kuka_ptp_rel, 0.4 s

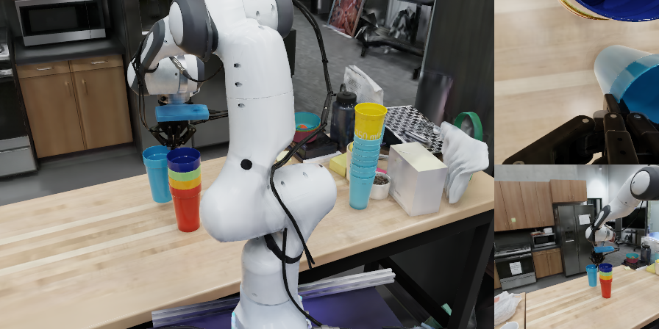R joints 8 12 0 -121 7 134 3, 568 93 179, -1 9 -100, 1 100 9, 3. Camera -673 245 867, 82 -25 -51, -29 -96 -1

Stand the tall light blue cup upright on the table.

PTP_REL {A1 -0.02, A2 -0.11, A3 0.03, A4 0.02, A5 -0.01, A6 -0.11, A7 0.02}
GRIP(0.1)
